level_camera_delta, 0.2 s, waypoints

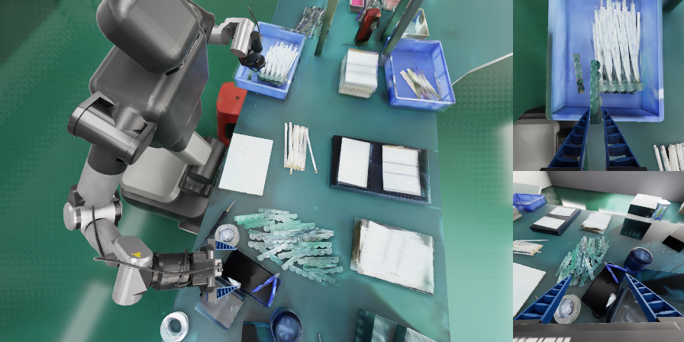R -70 785 7, 80 59 6, 9 -2 -100, 101. L -5 904 903, 17 91 38, 95 -5 -29, 21. Camera 1038, 0 93 38, 100 0 0

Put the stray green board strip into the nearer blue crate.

L460499545509486504479
